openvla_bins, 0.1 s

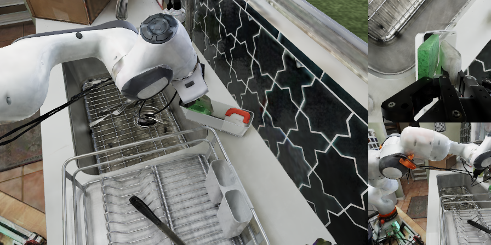R 40 -83 806, 24 26 94, 37 -92 15, 15. Camera 920, 0 -65 -76

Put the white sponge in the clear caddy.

128 128 128 128 128 128 41
